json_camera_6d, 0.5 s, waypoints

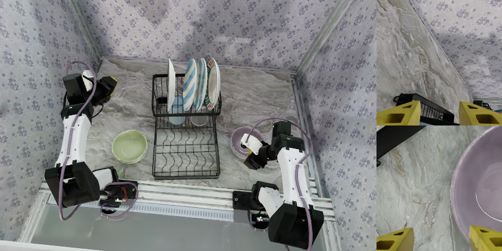R 249 131 896, -40 25 88, 54 -71 45, 42. L -302 -164 881, 38 -52 76, 51 -57 -64, 27. Camera 947, 1 -49 -87
{"right": {"position": [0.249, 0.131, 0.896], "rotation": [-0.740, -0.655, -0.149, 0.539, -0.711, 0.451], "gripper": 0.042}, "left": {"position": [-0.302, -0.164, 0.881], "rotation": [-0.775, -0.630, -0.050, 0.507, -0.574, -0.643], "gripper": 0.027}}

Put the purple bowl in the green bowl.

{"right": {"position": [0.226, 0.132, 0.950], "rotation": [-0.733, -0.661, -0.162, 0.558, -0.720, 0.412], "gripper": 0.042}, "left": {"position": [-0.303, -0.165, 0.881], "rotation": [-0.774, -0.631, -0.054, 0.509, -0.570, -0.645], "gripper": 0.028}}
